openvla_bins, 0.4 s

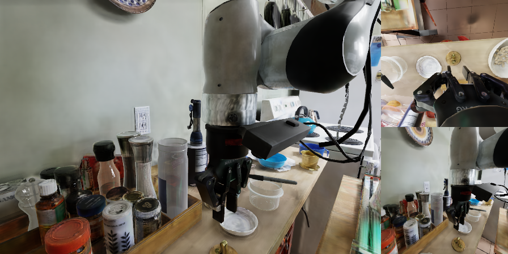R 66 157 355, 1 98 22, -74 15 -65, 35. Camera 330, 0 -98 -21

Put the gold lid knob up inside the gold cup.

129 161 135 127 128 129 105
